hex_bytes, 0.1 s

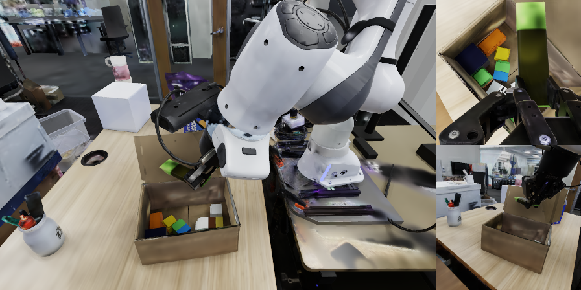R -41 338 326, -37 89 26, 56 0 83, 27. Camera 537, 0 60 80, 100 0 0

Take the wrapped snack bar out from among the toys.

7A67F87EB8188177D0B33
